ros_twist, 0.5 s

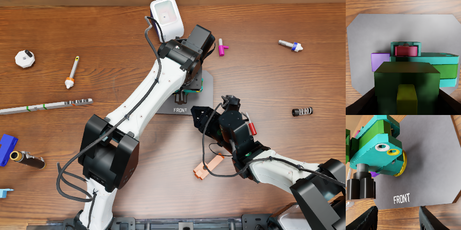R 327 -42 66, 69 48 -54, -14 -65 -75, 40. L 406 8 119, 26 -1 -97, -6 -100 -1, 46. Camera 49 44 896, 31 -1 -95, -2 -100 0

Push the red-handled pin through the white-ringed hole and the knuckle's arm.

right_twist: {linear: {x: 0.006, y: -0.100, z: -0.011}, angular: {x: -0.64, y: 0.21, z: 0.13}}
right_gripper: {position: 0.040}
left_twist: {linear: {x: 0.000, y: 0.000, z: 0.000}, angular: {x: 0.00, y: 0.00, z: 0.00}}
left_gripper: {position: 0.000}
